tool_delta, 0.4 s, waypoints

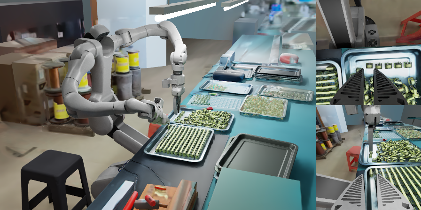R 40 730 1708, 29 54 79, 94 0 -34, 35. L 118 733 1889, 1 100 0, 39 0 92, 26. Camera 800, 0 34 94, 100 0 0

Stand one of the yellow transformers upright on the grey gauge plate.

R500500500500500500501 L505498548500500501502
